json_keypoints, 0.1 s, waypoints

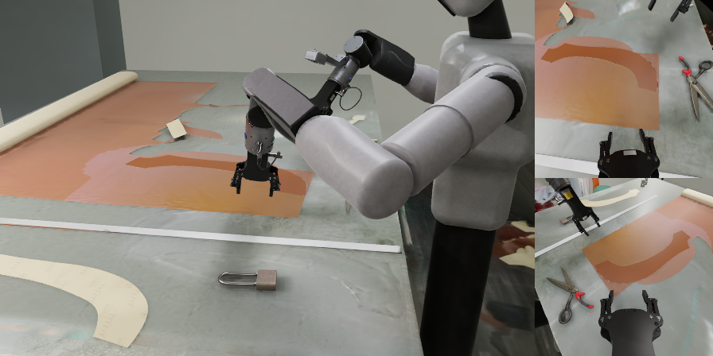R 417 -192 127, 39 60 -70, 85 -53 2, 66. L 444 145 70, 22 -39 -89, -95 -28 -11, 65. Camera 81 1099 522, 31 -87 -39, -94 -33 -1
{"right": {"points": [369.9, -264.0, 211.0, 380.7, -168.9, 126.7, 453.6, -215.0, 128.2]}, "left": {"points": [417.6, 192.6, 177.5, 403.6, 133.5, 65.8, 484.2, 157.2, 75.0]}}

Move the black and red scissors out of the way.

{"right": {"points": [364.4, -245.0, 208.1, 365.9, -154.8, 119.2, 438.5, -190.5, 120.9]}, "left": {"points": [426.2, 181.0, 184.0, 401.8, 137.4, 67.2, 484.4, 142.6, 77.8]}}
